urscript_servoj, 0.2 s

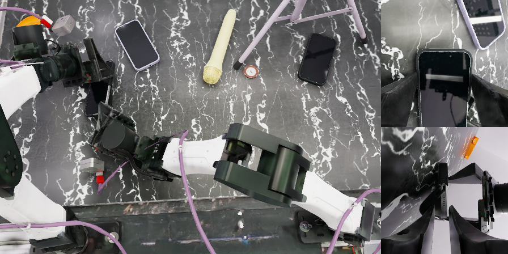R joints 69 139 87 27 17 -96, 304 244 36, 58 69 -43, 7 48 87, 19. L joints 7 106 59 -9 31 -5, 408 262 37, 54 -46 -70, -12 -87 48, 75. Camera -5 35 798, 32 -1 -95, -5 -100 -1
servoj([1.2056, 2.4317, 1.5119, 0.4671, 0.3016, -1.6796]) # right
rq_move(201) # right
servoj([0.1155, 1.8501, 1.0352, -0.1512, 0.5426, -0.0941]) # left
rq_move(43) # left

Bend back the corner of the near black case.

servoj([1.1781, 2.4059, 1.4891, 0.4740, 0.1935, -1.7101]) # right
rq_move(200) # right
servoj([0.1123, 1.8580, 1.0338, -0.1448, 0.5399, -0.0982]) # left
rq_move(157) # left
